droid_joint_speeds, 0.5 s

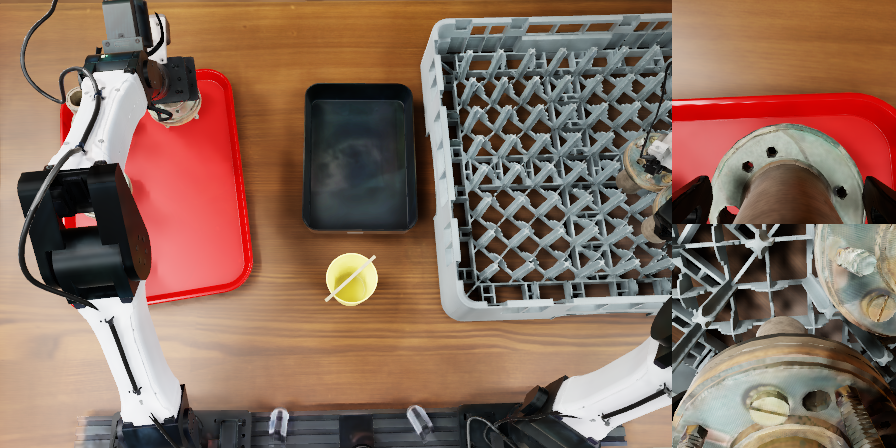R joints -38 110 94 -72 2 -80, 291 -476 142, 0 -3 -100, 67 -74 3, 92. L joints 7 131 103 -33 0 0, 557 297 79, 50 4 -87, 9 -100 0, 76. Camera 42 30 909, 30 -1 -95, -3 -100 0

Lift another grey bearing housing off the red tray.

[0.00, 0.00, -0.13, 0.14, 0.00, 0.00, 0.45, 0.00, 0.00, -0.01, 0.01, 0.00, 0.00, 0.20]
